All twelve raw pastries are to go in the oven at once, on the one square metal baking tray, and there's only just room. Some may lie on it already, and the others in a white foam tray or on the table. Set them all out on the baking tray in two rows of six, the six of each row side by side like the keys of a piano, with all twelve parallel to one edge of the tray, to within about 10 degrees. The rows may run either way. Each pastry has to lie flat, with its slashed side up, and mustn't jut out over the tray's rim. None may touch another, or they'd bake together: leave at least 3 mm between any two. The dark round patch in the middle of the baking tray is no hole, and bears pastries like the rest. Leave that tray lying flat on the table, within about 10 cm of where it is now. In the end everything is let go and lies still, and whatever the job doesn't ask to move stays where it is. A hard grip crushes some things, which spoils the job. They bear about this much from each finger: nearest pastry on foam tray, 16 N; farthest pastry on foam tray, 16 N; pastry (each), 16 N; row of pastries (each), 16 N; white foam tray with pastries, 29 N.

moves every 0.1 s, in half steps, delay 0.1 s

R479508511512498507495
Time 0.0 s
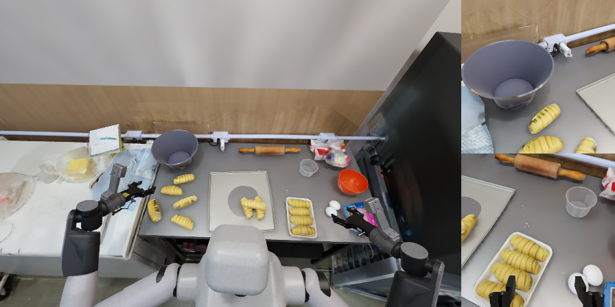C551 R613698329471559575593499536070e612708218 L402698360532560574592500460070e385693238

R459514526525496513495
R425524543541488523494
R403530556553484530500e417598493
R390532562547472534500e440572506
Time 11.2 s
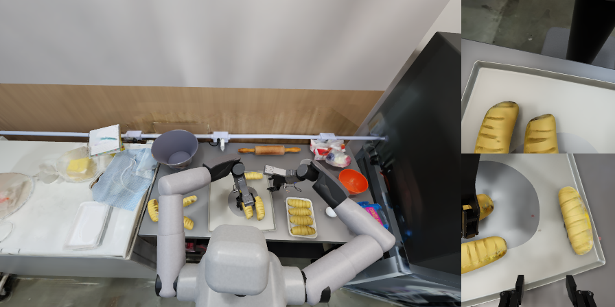C551 R550733382455585526523483596049e624680298 L520749355523590464405514473063e446657334

R494502494499478497500 L500504500498500499495
R489504490497468497515 L500500500498500499490
R487504489498462495515 L501502498500500500490
R485504488498454493510 L503500499500500500490
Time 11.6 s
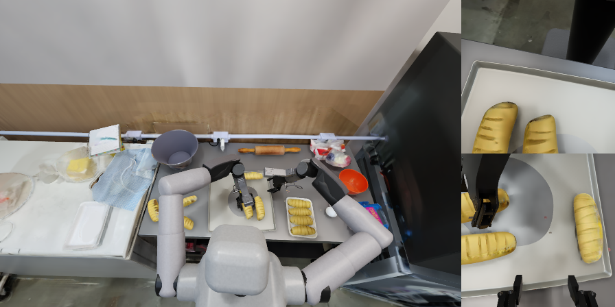C551 R549734380453587516504484599058e622679301 L520750355523590463405514473054e446659334

R481504487498450493500 L501500498500500500490
R481506487499450491500 L501500498500500500491
R483506488499448491500 L500500500500500500494
R481504487501448492500 L502500501500500500495
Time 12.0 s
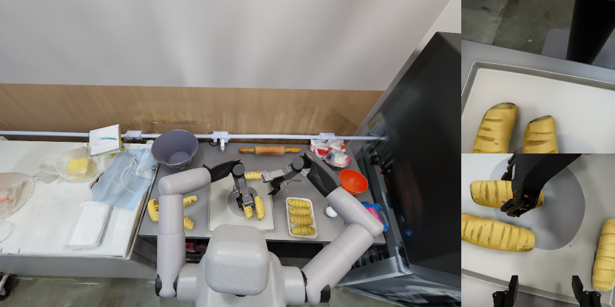C551 R546735376455589498467486593064e616676308 L520750354523590463405514473043e446659334

R485504488502450490500 L500500500500500500495
R488502487503448491500 L500480500500500500495
R491502490504448489500 L500460500500500500505
R490504488504450489500 L489438524501484498500
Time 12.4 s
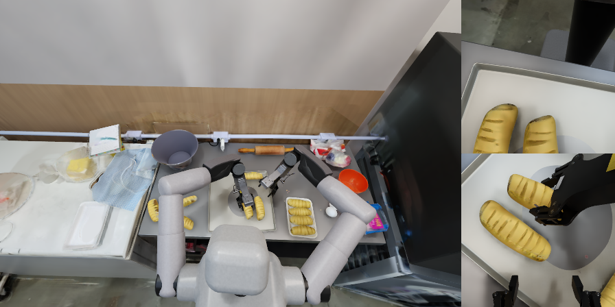C551 R542736373462591482433487573064e606664316 L520748354523590462405513473043e445658334

R490504488506448489500 L475426546501466498500
R488504487505448491500 L455452577502446501500
R488504487505448491500 L443484592502432501500
R488504487507448492500 L433502597500428500500
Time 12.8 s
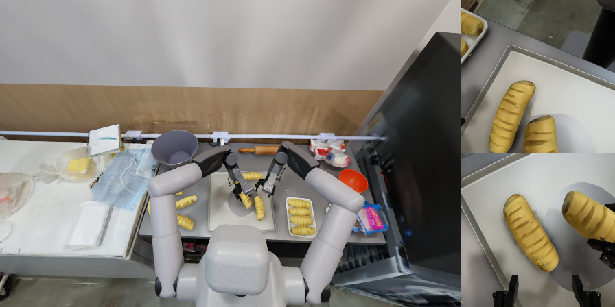C551 R540737369476594474410489542064e593655321 L515737365534590471417514446043e437653330

R486504486507448492500 L434500595500428500500e434518489
R486504486506452496500 L436500596500428500500e438526490
R486504486506456496500 L443500594499430497500
R486504486505466498500 L443502594500430500500
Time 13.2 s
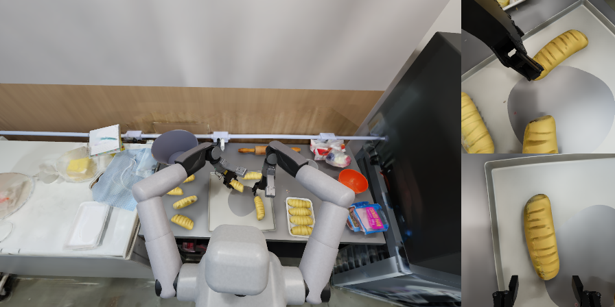C551 R538738367491596473401492507064e586652323 L502737386543590493456514411043e426655328

R486506486503472499500 L438502595500430500500
R491504490500486500500e481488500 L451500571500448500500e473526499
R494504494e481484500 L462500552500462500500e478528501
L490500522499482496500
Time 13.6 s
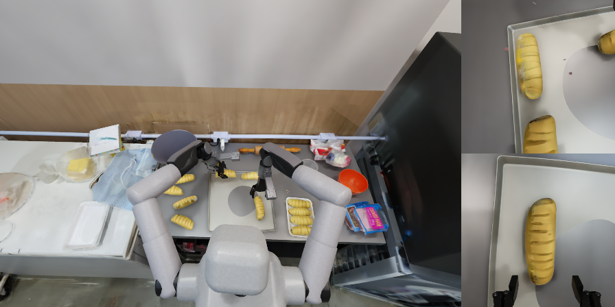C551 R536738366495596474401492492064e584651323 L491738403541590512498514401043e421658327

L497500508
hold
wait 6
R500506481 L500522500
R503512463 L500544500
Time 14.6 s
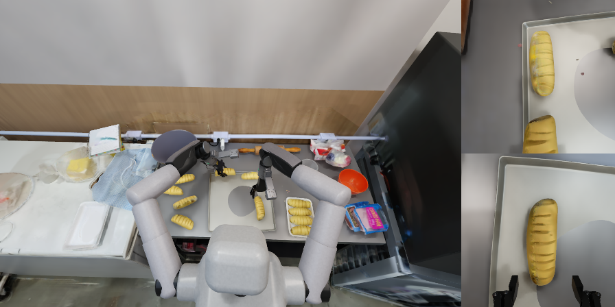C551 R536739365496596474401493492064e583650323 L490738405542590514503514401043e420660328

R504524455 L499552497
R504536455 L498550495
R502540471 L499536496
R500542487 L499526496
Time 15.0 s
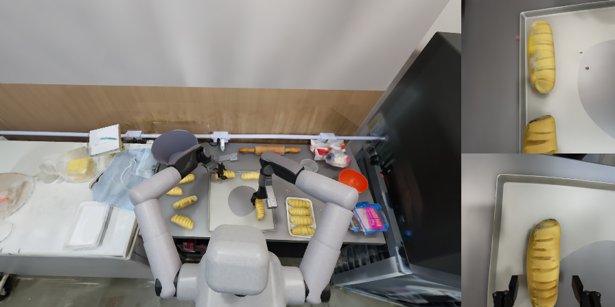C551 R537744357496597475401494491064e588651321 L490747405542590514504514401043e420664329

R499534497 L501514498499500502514
R499524497 L500508500499500502506
R498512499499502502495 Le496510501
R500506500499502502495 L498504499e494510500
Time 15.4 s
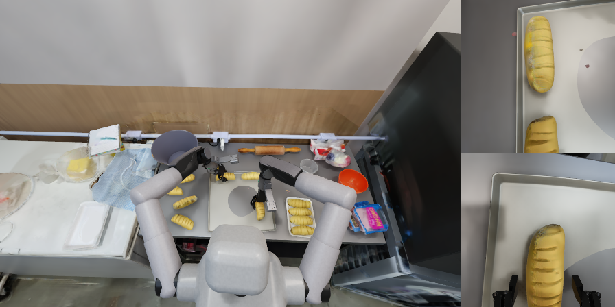C551 R537750356496596474401493491063e589654322 L490749405542590514503514401050e421665329

R500502500500502500490 L497480497
R500502500500500500490 L494458498
R500502500500500500490 L472436496502502501500
R500500500500500500490 L448428492504504499500
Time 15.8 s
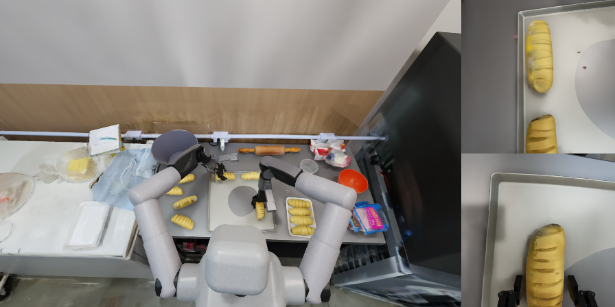C551 R537750356495596474401493492051e590654322 L489744404542590513503513401049e419663328

R500500500500500500490 L427424491506502500522
R500500500500500500494 L420424486504502499522e442486454
R500500500500500500494 L414426484504502499514e442494454
R500500500500500500495 L414428486504502499500
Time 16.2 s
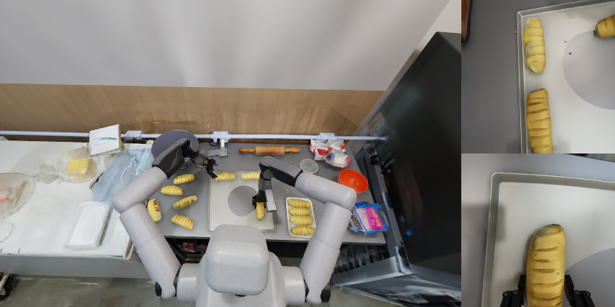C551 R537750356496596474401493492044e590654322 L475729401542590514500515401068e409658320

R500482500500500500495 L410436484504504499500
R500464500500500500505 L405442485506504500500
R499452521500524500500 L395456483506502500500
R495450538501546498500 L394462483504502499500
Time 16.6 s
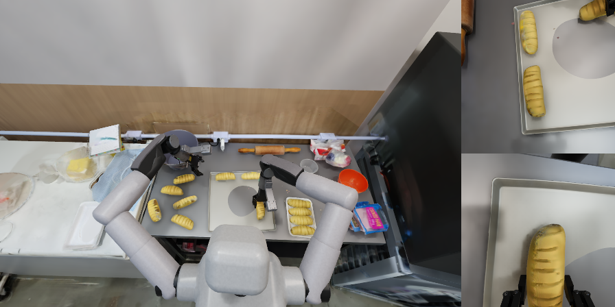C551 R536746356494596473400492496043e590652321 L457717397543589515496519402069e400657310

R499464557503560497500 L390484481504502499500
R495478560503566497500e510504497 L388502481506502500500
R498488559503568499500e517514500 L389524479504502499500
R491492554501568503500 L392532480503502499500
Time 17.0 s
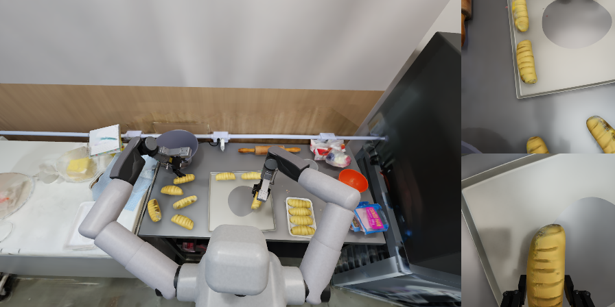C551 R535740366484596479408494539043e589650320 L435715393543588517492522403069e392660301

R495494556500570500500 L397546480502502501500
R497494556501570498500 L399552480504500501500
R495494556503568499500e516518504 L401560479503502499500
R495492556503566499500e518524504 L403564480
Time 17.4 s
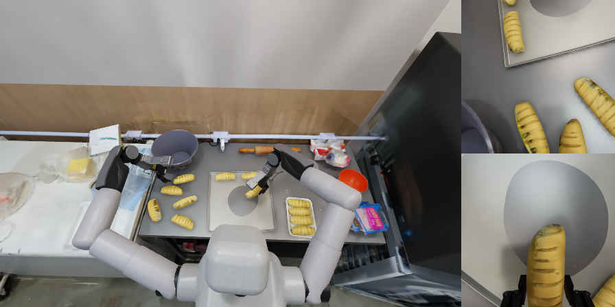C551 R533739377476596490441494580043e590651320 L415723389545588519489526404070e387665296

R489496553501566504500 L408566479499500502500
R492498552499566502500 L416564480502502501500
R496498541500550500500 L433554484
R494498528501532498500e500514506 L447544487
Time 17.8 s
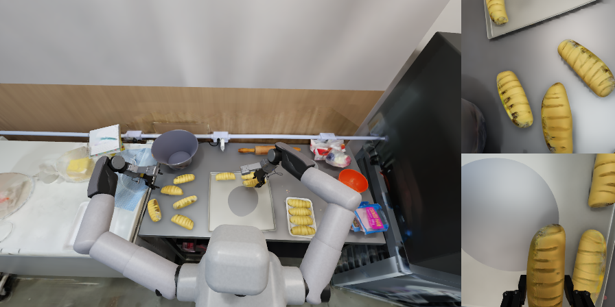C551 R532739388473596503485493599043e592654321 L398735386546587519487528405070e386669295

R495498513500516500500e504514506 L473524492
R494498504 L489512496e497512497
R501498503 L496504499e497510497
R501498504
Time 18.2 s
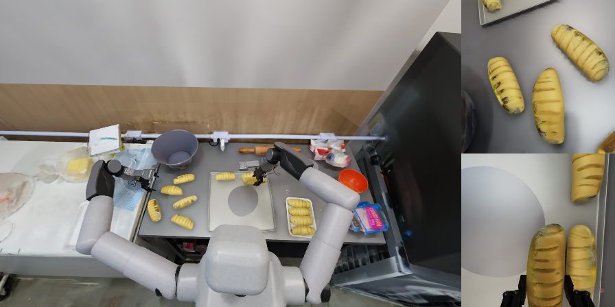C551 R531739390474596505495493600043e592655322 L394739385545587519487528405070e386671295

R501498504 L497502497
hold
hold
hold
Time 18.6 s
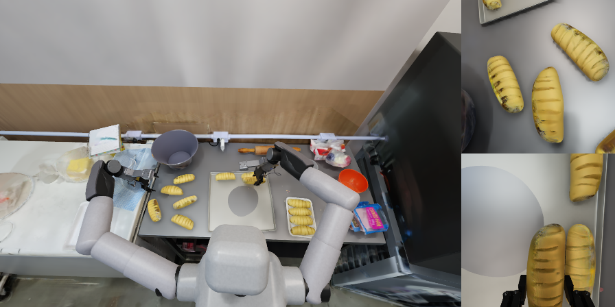C551 R531738391474596505496493600043e592656322 L393739384545587519488527405070e385672295

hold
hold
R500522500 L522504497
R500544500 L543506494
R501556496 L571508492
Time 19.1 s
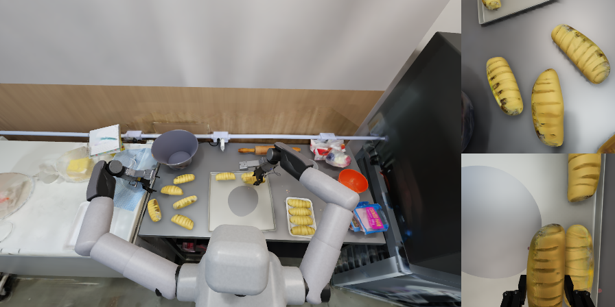C551 R531740392473596506496492600043e592656322 L396739384545587519488527404070e385672294

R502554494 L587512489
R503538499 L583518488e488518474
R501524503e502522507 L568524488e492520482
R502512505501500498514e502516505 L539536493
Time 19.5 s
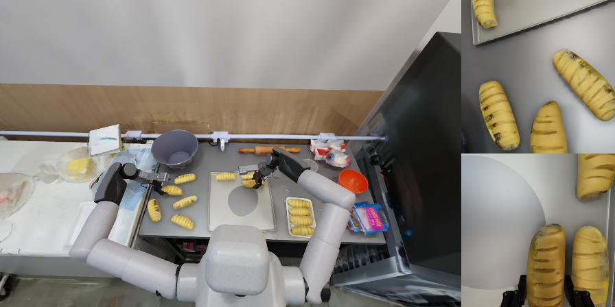C551 R531749392474596506495493600043e592660324 L411743382545587519488527404070e383674290

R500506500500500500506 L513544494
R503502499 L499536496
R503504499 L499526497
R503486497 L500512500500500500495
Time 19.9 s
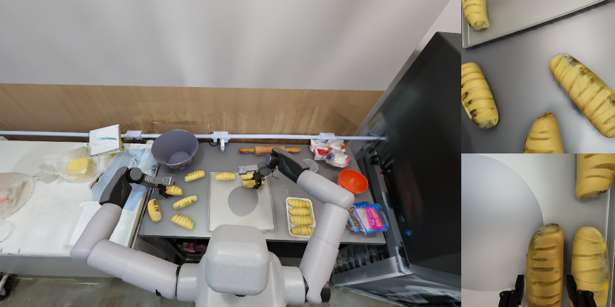C551 R531750392474596506495492600050e592662324 L414750382545587519488527405070e383676289

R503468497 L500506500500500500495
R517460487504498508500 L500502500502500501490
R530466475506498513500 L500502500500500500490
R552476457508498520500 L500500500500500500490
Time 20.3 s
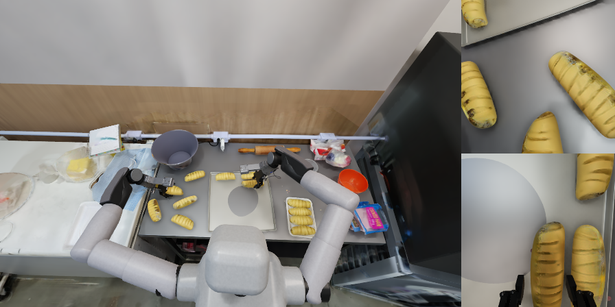C551 R533744390470595507494491599050e596660321 L414751382545587520488528405061e383676289

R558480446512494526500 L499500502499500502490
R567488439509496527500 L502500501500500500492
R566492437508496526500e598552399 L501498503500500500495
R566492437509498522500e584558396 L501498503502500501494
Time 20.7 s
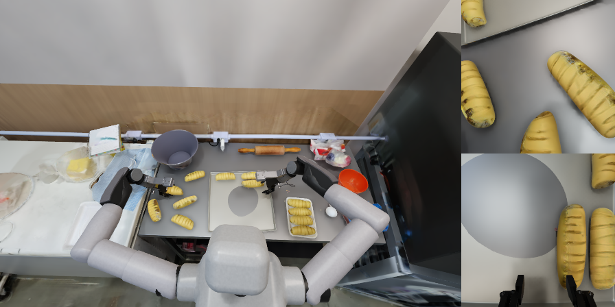C551 R544741379454588512492483598050e615664305 L414751381545587519488527404052e383676289

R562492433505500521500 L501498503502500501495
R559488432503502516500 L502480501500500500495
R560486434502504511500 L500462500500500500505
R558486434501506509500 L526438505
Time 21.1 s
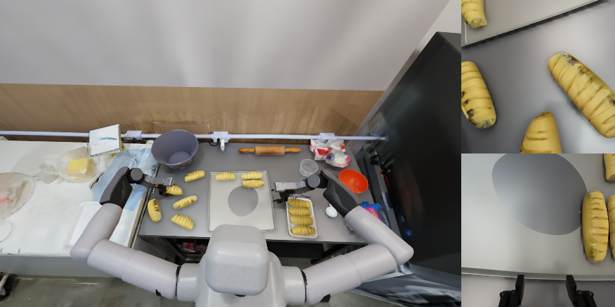C551 R557739366444581514494479597050e628674285 L414749381544588519488527404051e383675289

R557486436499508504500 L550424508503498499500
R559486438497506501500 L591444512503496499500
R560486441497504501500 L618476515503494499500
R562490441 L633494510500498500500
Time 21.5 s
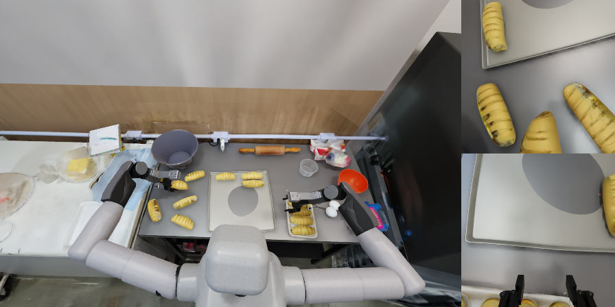C551 R569737352443581514498481598050e632683267 L427738383544587521492527404051e383673290

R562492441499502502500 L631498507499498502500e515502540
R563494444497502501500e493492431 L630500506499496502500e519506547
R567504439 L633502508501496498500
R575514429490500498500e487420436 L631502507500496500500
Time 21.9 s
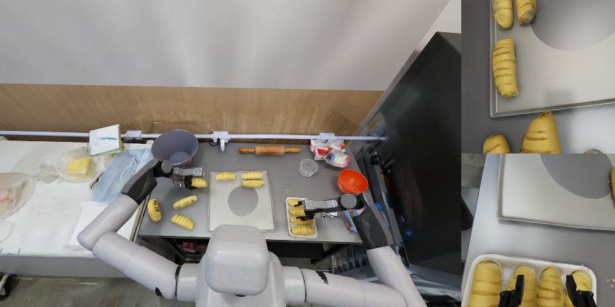C551 R581734342442580516498479598050e631688253 L453738386543587524497527404051e387672298

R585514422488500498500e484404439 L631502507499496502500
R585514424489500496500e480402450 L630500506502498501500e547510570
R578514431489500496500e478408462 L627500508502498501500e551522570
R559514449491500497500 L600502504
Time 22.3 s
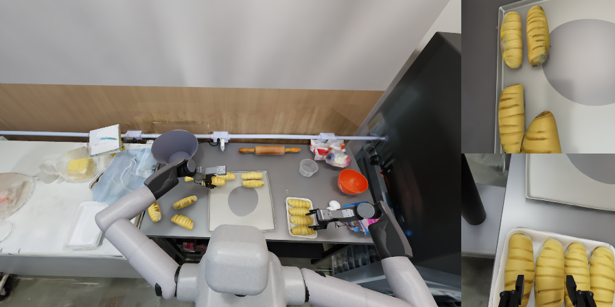C551 R594735331441580513497482598050e629675244 L478738389541587526502528404051e395671311

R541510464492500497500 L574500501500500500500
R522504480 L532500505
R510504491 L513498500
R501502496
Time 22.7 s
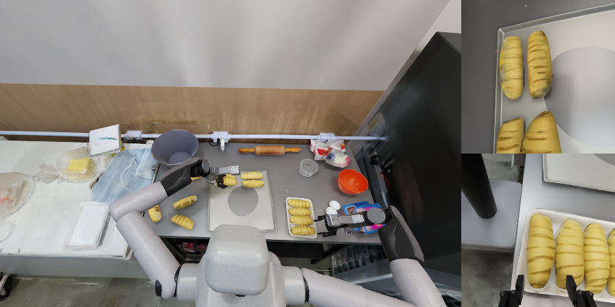C551 R601736325442581510497486599050e627666242 L491738389541587526502527404051e402673318

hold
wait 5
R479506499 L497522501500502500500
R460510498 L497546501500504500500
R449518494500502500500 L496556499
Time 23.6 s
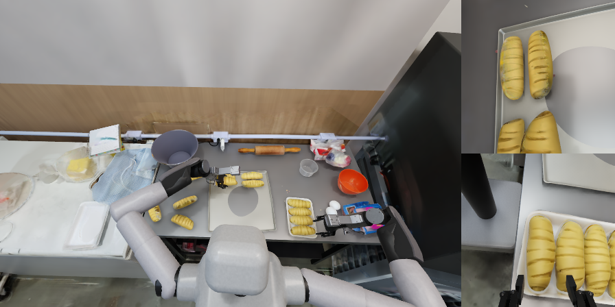C551 R598736325442581510497486599050e626666241 L491740389542587527502528404051e402674319

R449524494e494478500 L497552497
R455530494e495480507 L499534502
R462534493 L500522506
R479532494 L500510506500502500514
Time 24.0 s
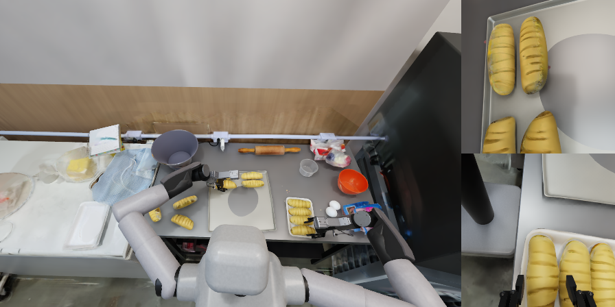C551 R589741324443581511499485599050e626663241 L490748390542587526501528404051e402677319

R491528497 L500506500500502500506e499512502
R496516499 L501504498e500510500
R498506499 L501504498
hold
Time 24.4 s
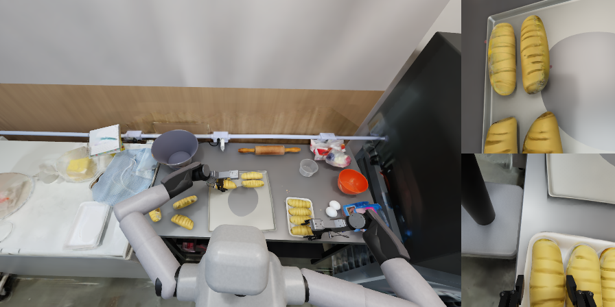C551 R587745324443581510498486599050e626663242 L490749390542587526500528404058e402678320

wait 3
R499504502
R499506502
R499504502
R499504502
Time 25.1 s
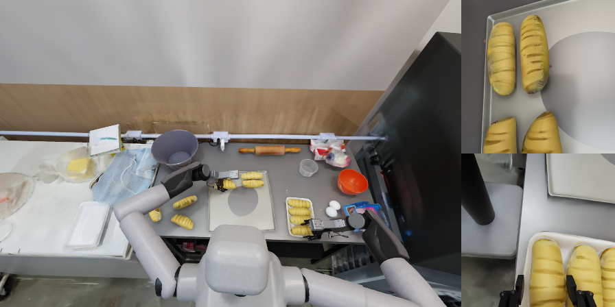C551 R587746324442581510498486599050e626664243 L490749390542587526501528404058e402678320

R499506502
R500506500
R500506500
R500506500
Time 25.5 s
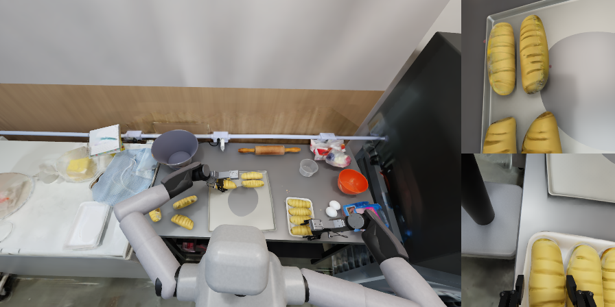C551 R587747324442581511498486599050e626664243 L490749390542587526500528404058e402678320

R500506500
R500500500
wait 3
R501498498
R501496496
R500496494
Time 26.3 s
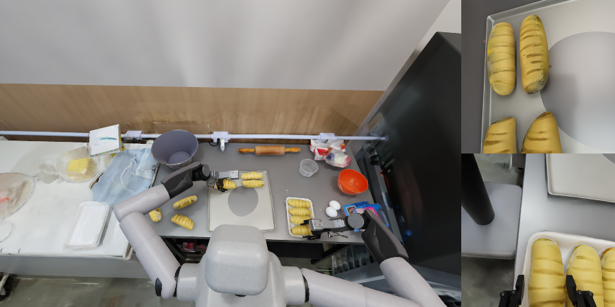C551 R587747324442581510498486599049e627664243 L490750390542587526500528404058e402678320

R500500500
R500500500
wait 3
R500502500
R500504500
R500506500
R500500500
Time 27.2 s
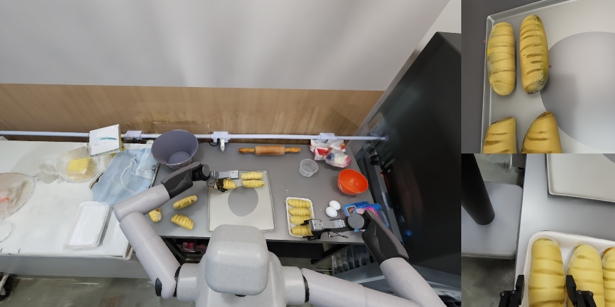C551 R587747324442581511498486599049e626664243 L490750390542587526500528404058e402678320

R500500500
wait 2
R500500500500500500495 L498482499
R500500500500500500495 L496462499
R500500500500500500490 L479456488500502500500
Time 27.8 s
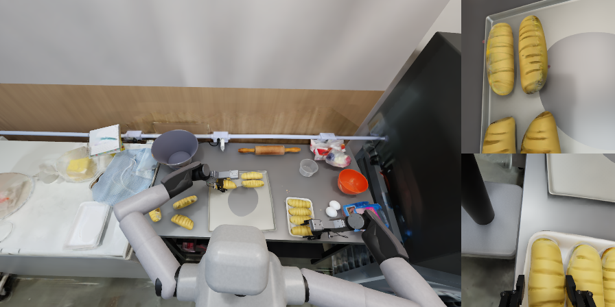C551 R587747324442581511498486599047e626664243 L490748390542587525500527404058e401678319

R500502500500500500490 L459462477501506498500
R501502498500500500493 L436472466501508498510
R501502498500500500494 L424480458500510500510
R501502498500500500495 L419486454502510501507e446518427
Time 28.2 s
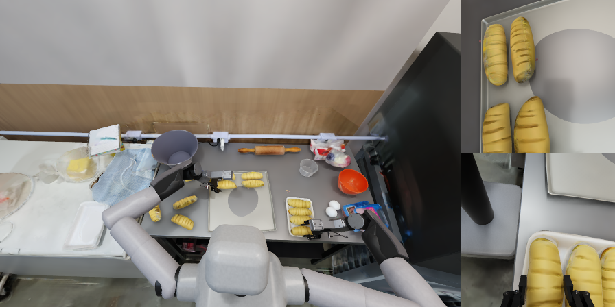C551 R587747324442581511498485599042e626664243 L481742384543587522494527404063e395676311

R501500498500500500495 L417490453503510499500e447524423
R501498498500500500505 L420492450499510497500
R501496498 L418494451500510500500
R501480498 L417492453503512499500
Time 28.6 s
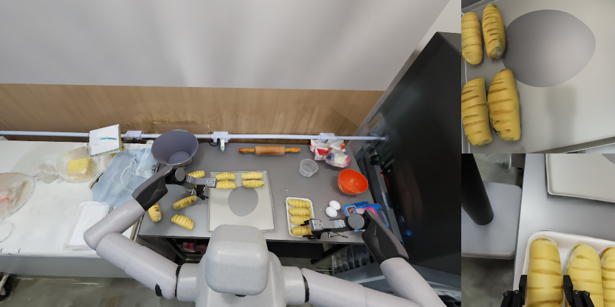C551 R587747324442581511498485599042e626664243 L465740374545588518485527405067e385679296

R500464500 L418494451501510498500
R481440523 L417494453500508500500
R462424541 L420494452500510500500
R429448568 L419496454501510498500
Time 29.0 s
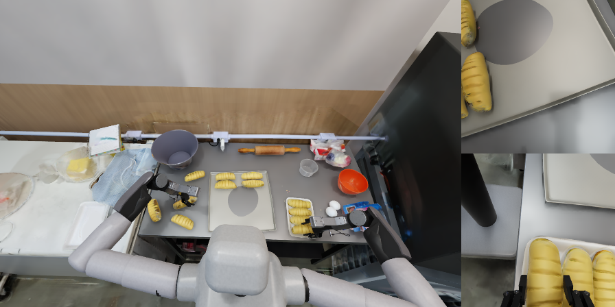C551 R585739325443581510499488599042e627665244 L448739363546588513476527407067e380681281

R409478586e533556586 L416496455501510498500
R395492590503494503500e533586610 L416496455500510500500
R396498588501494503500 L418496456502508501500
R394496587502496505500 L425496460503508499500
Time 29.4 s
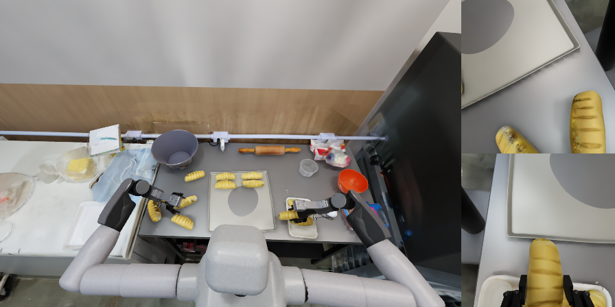C551 R569736342445583510498487599042e631678260 L432739353548587509468527409067e378683269

R387490589504496508500 L422502451497510501500e504442455
R388486593504496508500 L424504451497510503500e505438463
R388484593504496508500 L427504454497510503500e506438470
R395486590505496504500 L452502474497504503500e505456485
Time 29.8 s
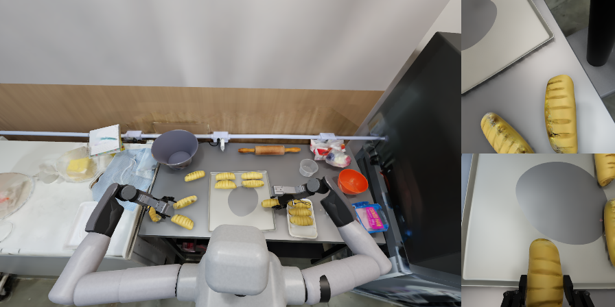C551 R549737359444582509497488599042e626702286 L421738347550586508463529412067e379679262

R400486589506496502500 L482504491
R420488569
R442488549e464482557
R471490528e486480527
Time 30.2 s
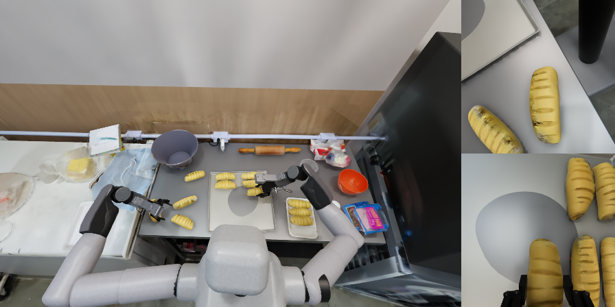C551 R532737374443581508495486599042e615706305 L417739344549587506462527412067e379674260

R493492512
R498492506
R498494506
R498492506
R498492506
